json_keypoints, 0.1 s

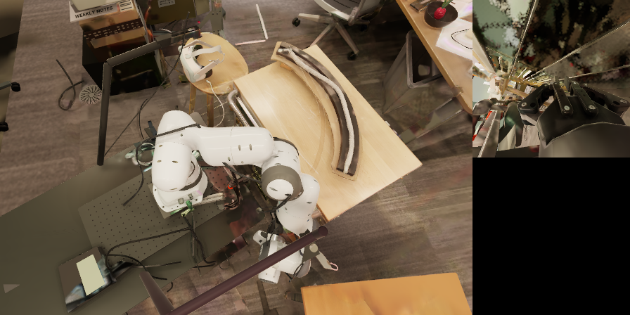R 316 -240 475, 67 69 -26, 24 -54 -81, 21. Camera -3 -391 1685, 19 34 -92, 87 -49 0
{"arm": {"points": [235.3, -323.3, 506.4, 311.2, -229.3, 491.8, 320.9, -251.1, 458.8]}}

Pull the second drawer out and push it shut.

{"arm": {"points": [200.1, -272.7, 425.6, 281.9, -184.1, 442.7, 293.5, -197.1, 405.7]}}
